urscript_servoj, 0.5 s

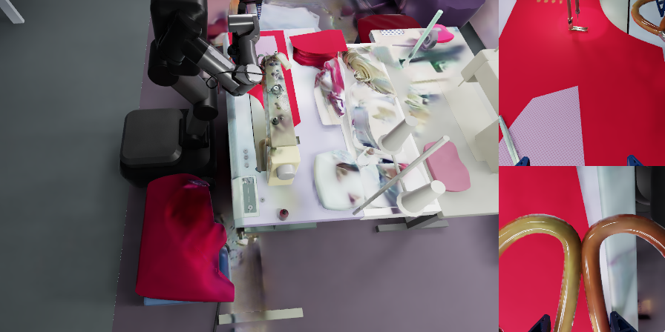R joints -58 -32 59 -124 -63 94 101, 211 34 141, -6 23 -97, -99 9 8, 33. L joints -1 69 2 -94 -54 -79 -2, 300 269 209, 12 -83 -54, -99 -14 0, 52. Camera 163 -1063 1175, 5 44 -90, 100 -8 1
servoj([-1.0159, -0.5525, 1.0340, -2.1596, -1.1040, 1.6478, 1.7551]) # right
rq_move(171) # right
servoj([-0.0128, 1.1992, 0.0361, -1.6400, -0.9442, -1.3801, -0.0285]) # left
rq_move(124) # left

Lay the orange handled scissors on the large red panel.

servoj([-1.5108, -0.1480, 1.1293, -1.3989, -1.2325, 1.6797, 1.4558]) # right
rq_move(255) # right
servoj([-0.0391, 1.2186, -0.0980, -1.7040, -0.9224, -1.2804, 0.0105]) # left
rq_move(122) # left
